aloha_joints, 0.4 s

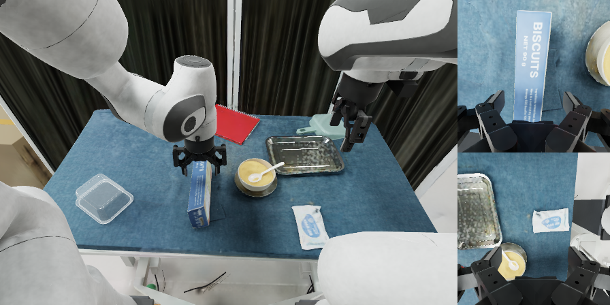R joints 0 -39 -1 -154 0 114 45, 329 -254 293, -2 0 -100, -100 1 2, 85. L joints -51 -7 26 -156 7 149 -80, 357 74 120, 0 1 -100, 7 -100 -1, 76. Camera -129 4 686, 71 -1 -71, 1 -100 2
[-0.885, -0.128, 0.451, -2.727, 0.118, 2.606, -1.405, 0.90, 0.002, -0.689, -0.015, -2.693, -0.006, 1.983, 0.791, 1.00]

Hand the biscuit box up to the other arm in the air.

[-0.889, -0.083, 0.467, -2.739, 0.079, 2.664, -1.296, 0.89, 0.002, -0.689, -0.015, -2.693, -0.006, 1.983, 0.791, 1.00]
